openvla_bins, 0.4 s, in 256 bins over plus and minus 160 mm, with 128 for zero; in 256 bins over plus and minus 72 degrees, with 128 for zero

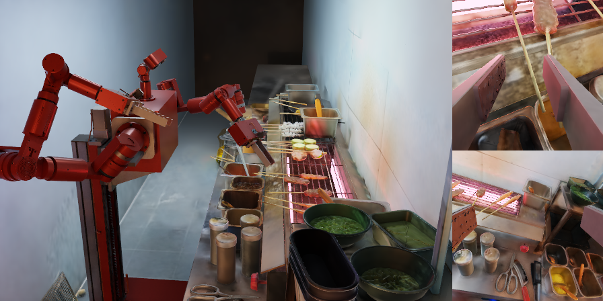R -164 -78 1304, 92 39 2, -1 7 -100, 94. L 151 40 1723, 57 81 -16, -47 15 -87, 33. Camera 904, 0 -94 -34

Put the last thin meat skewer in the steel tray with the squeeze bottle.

128 128 128 128 128 128 255 146 146 134 127 130 128 84
